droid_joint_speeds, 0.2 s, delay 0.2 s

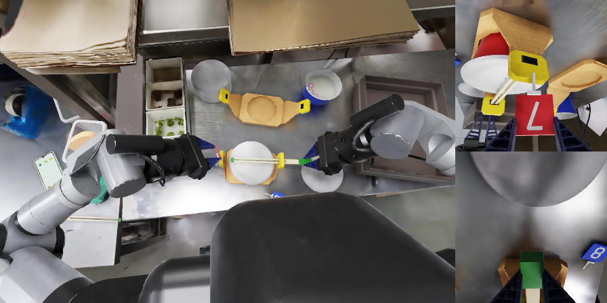R joints -29 -88 26 -124 -96 68 49, 289 -237 142, 4 27 -96, -99 14 -1, 20. L joints -38 65 -26 -133 81 63 -83, 327 48 209, 21 -61 -77, 95 32 0, 37. Camera 136 33 819, 30 -3 -95, -11 -99 0

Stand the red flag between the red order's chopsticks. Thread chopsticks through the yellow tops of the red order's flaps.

[-0.02, 0.01, 0.01, 0.00, 0.01, 0.01, 0.01, 1.00, -0.01, -0.01, -0.01, 0.00, -0.01, 0.00, 0.00, 0.76]
